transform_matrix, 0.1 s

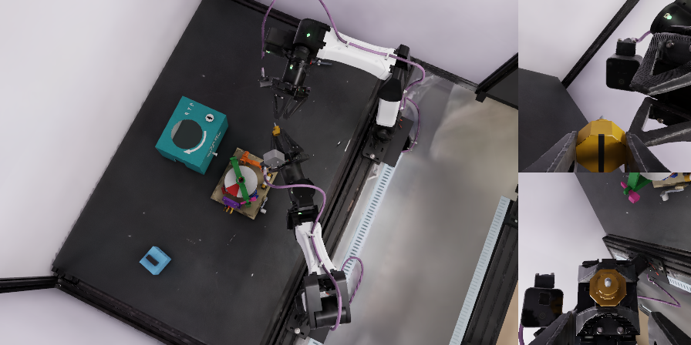R 304 -117 297, -9 86 -50, -41 -49 -77, 40. L 289 -65 274, 70 -71 7, -58 -51 64, 25. Camera 192 275 1369, 9 -20 -98, -90 -43 0
right matrix: 0.907 -0.411 -0.093 0.304 -0.135 -0.492 0.860 -0.117 -0.399 -0.767 -0.502 0.297; gripper: 0.040
left matrix: 0.419 -0.580 0.698 0.289 0.486 -0.506 -0.712 -0.065 0.767 0.638 0.070 0.274; gripper: 0.025

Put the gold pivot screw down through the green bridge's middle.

right matrix: 0.903 -0.418 -0.097 0.303 -0.130 -0.482 0.867 -0.116 -0.409 -0.770 -0.490 0.298
left gripper: 0.000
